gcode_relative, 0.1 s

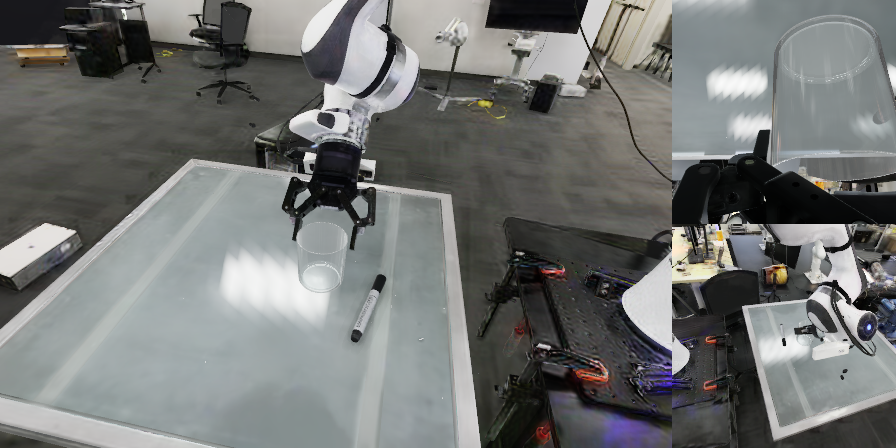R 542 17 72, -2 71 -70, -100 -1 2, 88. Camera 447 468 458, 14 -79 -59, -98 -21 5

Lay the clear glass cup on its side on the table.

G91 G1 X0.0 Y0.0 Z0.0 A0.0 B0.0 C0.0 S87.6
